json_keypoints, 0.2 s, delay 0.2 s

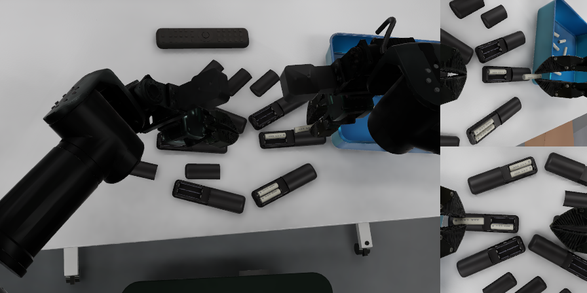R 462 -92 85, -1 7 -100, 100 10 0, 9. L 457 58 53, 4 -73 -68, -100 -5 0, 0. Camera 161 220 872, 31 -16 -94, -6 -99 14
{"right": {"points": [462.5, -100.0, 204.8, 447.3, -93.2, 85.1, 476.5, -90.3, 85.1]}, "left": {"points": [452.2, 145.7, 134.5, 446.7, 57.4, 52.9, 466.6, 58.5, 52.8]}}

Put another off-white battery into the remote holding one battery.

{"right": {"points": [456.4, -55.0, 165.7, 444.6, -51.0, 45.8, 467.7, -50.0, 45.8]}, "left": {"points": [452.1, 145.7, 134.5, 446.7, 57.5, 52.8, 466.7, 58.6, 52.7]}}
